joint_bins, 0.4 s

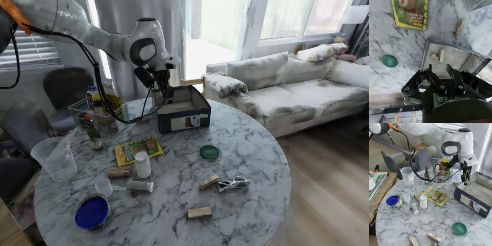R joints 0 43 -3 -74 3 132 21, 803 -32 173, 22 -1 -97, 42 90 9, 52. Camera 216 -545 561, 67 48 -56, 58 -82 0

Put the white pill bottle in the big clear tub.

123 106 128 90 128 137 116 171
